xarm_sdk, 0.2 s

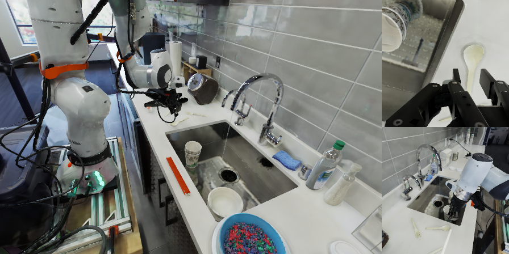R 394 252 264, 24 8 -97, -38 92 -2, 32. Camera 105 -601 774, 35 76 -55, 92 -39 5
arm.set_servo_cartesian([393.5, 251.7, 263.5, -179.0, 14.7, -157.2])
arm.set_gripper_position(311)

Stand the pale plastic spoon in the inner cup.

arm.set_servo_cartesian([386.6, 262.7, 255.0, -179.3, 14.7, -157.1])
arm.set_gripper_position(309)
